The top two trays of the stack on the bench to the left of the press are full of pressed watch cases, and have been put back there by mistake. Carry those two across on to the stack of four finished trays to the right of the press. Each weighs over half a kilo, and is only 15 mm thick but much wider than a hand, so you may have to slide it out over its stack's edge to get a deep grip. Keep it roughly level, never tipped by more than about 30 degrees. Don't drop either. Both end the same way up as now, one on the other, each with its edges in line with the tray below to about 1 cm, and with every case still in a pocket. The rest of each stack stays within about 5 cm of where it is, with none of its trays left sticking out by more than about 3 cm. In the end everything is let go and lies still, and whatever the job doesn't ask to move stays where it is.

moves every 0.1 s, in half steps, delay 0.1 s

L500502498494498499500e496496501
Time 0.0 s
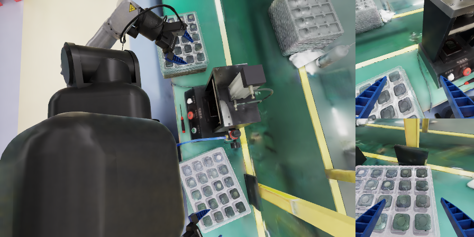C579 R539695177575557535541502409102e424629155 L513671354578560480474501403102e416645322

L499504496480490500500e486484501
L493512495461480501500e471468505
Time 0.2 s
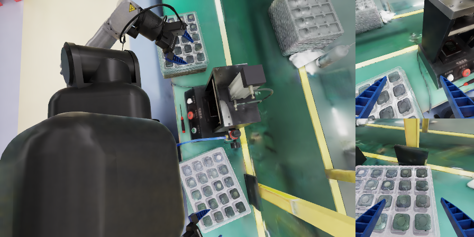C579 R539695177575557535541502409102e424629155 L514671353578559479476498403102e415644322

L484522497445468502500e457452504
L470536509430454508500e449438503
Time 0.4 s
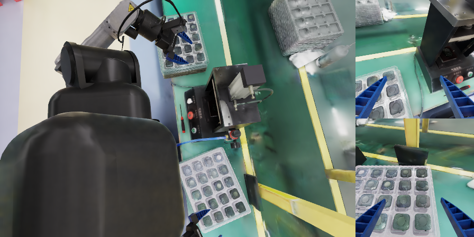C579 R539695177575557535541502409102e424629155 L513671353581555477485482403102e412641323

L450550528420440514500e449428503
L428566548419428520500e449420501
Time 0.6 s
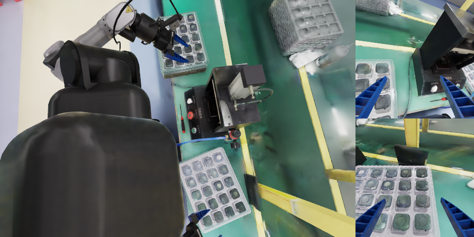C579 R539695177575557535541502409102e424629155 L511674355584550478503455411102e407634323

L401582566422418525500e455416500
L375592575430414528500e462416499
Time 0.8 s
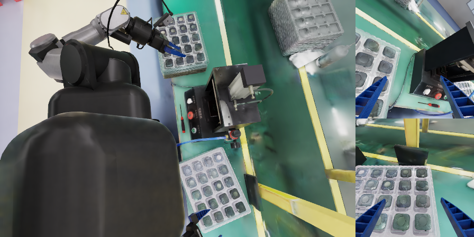C579 R539695177575557535541502409102e424629155 L503681361585551487529433432102e402626324

L355594576440414530500e469420501
L352584565454424528500e480430500
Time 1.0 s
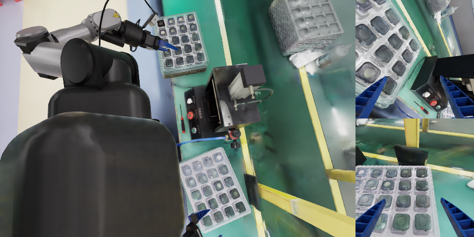C579 R539695177575557535541502409102e424629155 L490690369582557500553424464102e398618323

L370564548468440523500e486448500
L414538527481464515500e492468501
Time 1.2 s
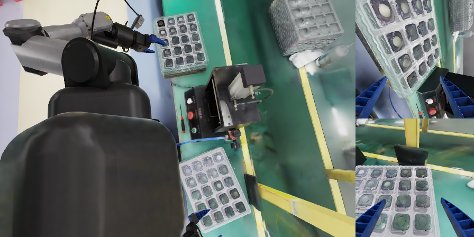C579 R539695177575557535541502409102e424629155 L476697376575565512566425491102e397612323

L464516510493486507500e498486502
L494504501
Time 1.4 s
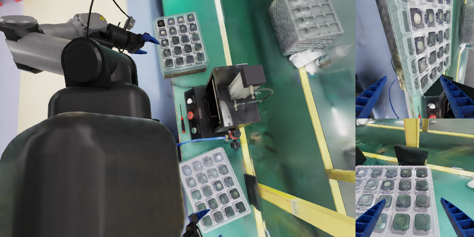C579 R539695177575557535541502409102e424629155 L469700378571569516570428501102e396609323

hold
hold
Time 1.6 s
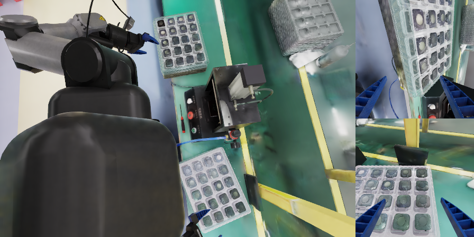C579 R539695177575557535541502409102e424629155 L469701378570569516570428502102e396609324

hold
R494498511505496505500 L506508501499498492488
R488498522509492508500 L513516504499496484488
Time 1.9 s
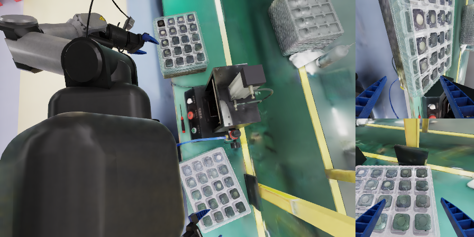C579 R539695178574557536541504409102e424629154 L469701378571569516569428502100e396610323

R487496526510490510500 L517520507498492479493
R493496517505492505500 L513512506499494486500
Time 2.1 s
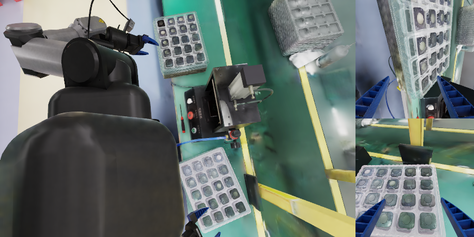C579 R537695180571558540544508410102e425628153 L470703378575564517565424504091e397615321

R495496515505492505500 L511512504499496486487
R490496523509490508500 L513514506499494482487
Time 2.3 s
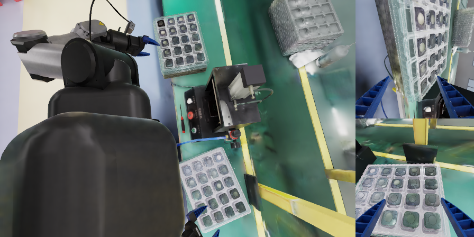C579 R536695182568559543546511412102e426628151 L471704378578560517561421505088e398620320

R488496524510490510500 L515520507498492479493
R492500513505494507500 L511512506499496486500
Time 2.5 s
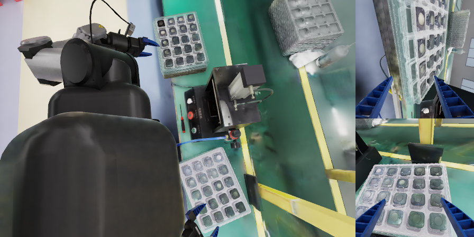C579 R535694185565559548549516414102e427627149 L472706379581555519555417507079e399625318

R491500515507494507500 L513512506500496486488
R488498522509490508500 L515516509499494482488
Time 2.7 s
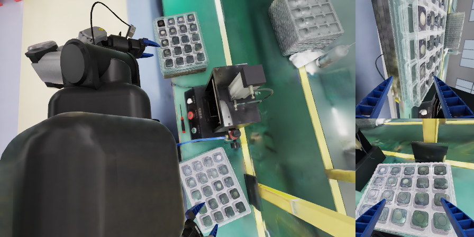C579 R534694186562559551550519416102e428627147 L474707379584551519551414508076e401630318

R488498524510490510500 L517520505498492479493
R493498515507494507500 L511512506498494487500
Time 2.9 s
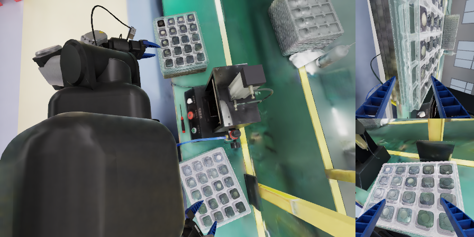C579 R533694189559559555552524418102e430627146 L475709380587546521545411509067e404634317

R491498517507494507500 L515508505499498496487
R486500522509490508500 L521506506500500498487
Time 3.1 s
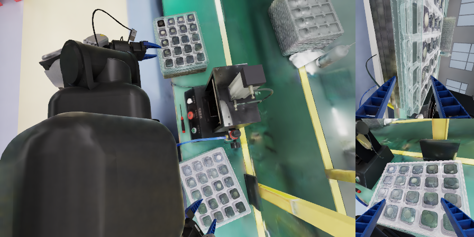C579 R532694190556559558553527420102e431627145 L476710380588543522541410510064e406637317

R491500517507492507500 L518504503500500500493
R491500517507494507500 L504506499500500500491
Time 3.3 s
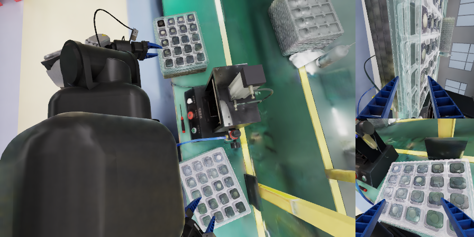C579 R531693193552559562555532423102e433627143 L478711381588542522541409510054e407638317

R488498522509492508500 L498504498500500500492
R485500526510490510500 L498502500500500500460
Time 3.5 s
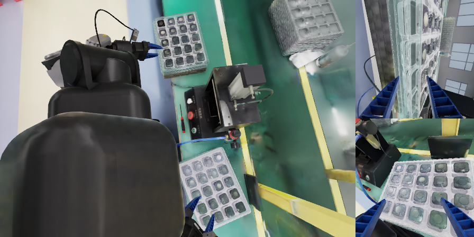C579 R530693194550559564556535425102e434627142 L478711380588542522541409510049e407638317

R487500526510490510500 L498498500500500500460
R487498526510490510500 L500496500500500500466
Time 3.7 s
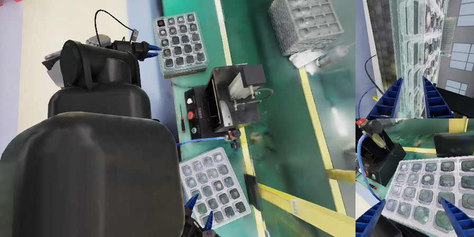C579 R528693197545558568557539428102e435628141 L478712380588543522541410510034e407638317

R486498524510490510500 L502494500500500500467
R486498524510490510500 L502492500500500498467
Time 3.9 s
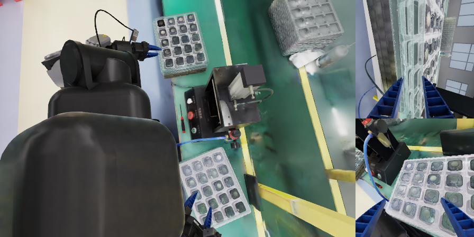C579 R527693200541557571558544432102e438628140 L478711380588543522542410510034e407638317

R488498524508490510500 L502488500
R487498526510490510500 L493490495
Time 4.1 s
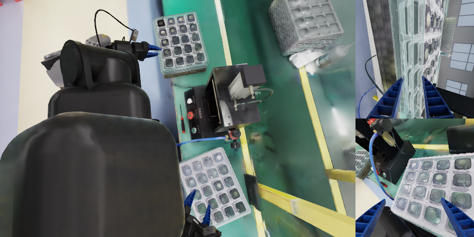C579 R526692202537555575559548435102e440629139 L478711380588543522542410510033e406638317

R485498528510490510500 L483492491
R485500526510490510500 L476496488
